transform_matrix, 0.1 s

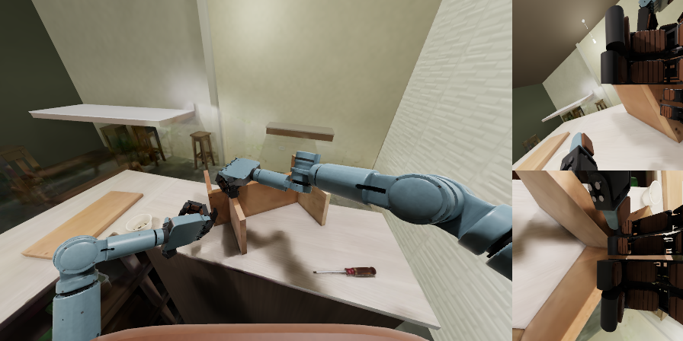R 539 101 175, 0 2 -100, -85 -53 -1, 0, tips -73 -89 89, -68 -95 101, -41 -92 86, -14 -82 62, 5 -92 53. L 475 254 132, 80 59 10, 60 -80 -9, 128, tips -80 53 119, -109 195 101, -85 209 95, -12 82 59, 8 91 52. Base. Camera 50 0 561, 86 0 -50, 0 -100 0
right matrix: 0.530 -0.848 0.005 0.539 -0.848 -0.529 0.016 0.101 -0.011 -0.013 -1.000 0.175; gripper: 0.000; thumb: -0.073 -0.089 0.089; index: -0.068 -0.095 0.101; middle: -0.041 -0.092 0.086; ring: -0.014 -0.082 0.062; little: 0.005 -0.092 0.053
left matrix: -0.025 0.599 0.800 0.475 -0.130 -0.796 0.592 0.254 0.991 -0.090 0.098 0.132; gripper: 0.128; thumb: -0.080 0.053 0.119; index: -0.109 0.195 0.101; middle: -0.085 0.209 0.095; ring: -0.012 0.082 0.059; little: 0.008 0.091 0.052
base: 0.000 0.000 0.000

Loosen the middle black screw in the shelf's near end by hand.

right thumb: -0.072 -0.089 0.090; index: -0.068 -0.096 0.101; ring: -0.014 -0.081 0.062
left matrix: -0.025 0.599 0.801 0.477 -0.131 -0.796 0.591 0.254 0.991 -0.090 0.098 0.132; gripper: 0.130; index: -0.109 0.194 0.101; ring: -0.012 0.082 0.060; little: 0.008 0.092 0.053
base: 0.000 0.000 -0.001
